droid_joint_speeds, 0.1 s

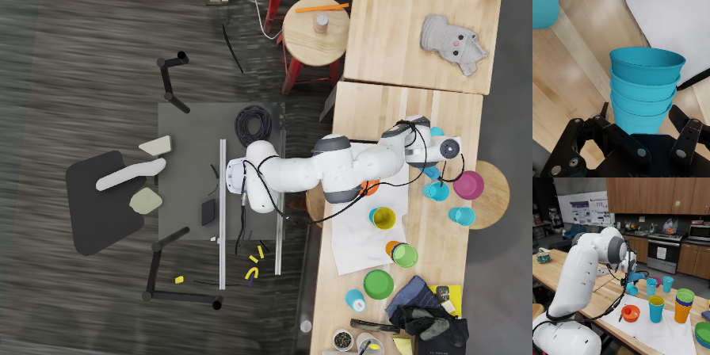R joints 4 32 6 -105 1 141 -44, 655 122 27, 5 8 -100, -78 62 1, 88. Camera 54 -4 2015, -2 0 -100, 100 0 -2

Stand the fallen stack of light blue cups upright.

[0.00, 0.00, 0.00, -0.01, 0.00, 0.01, 0.00, 0.00]
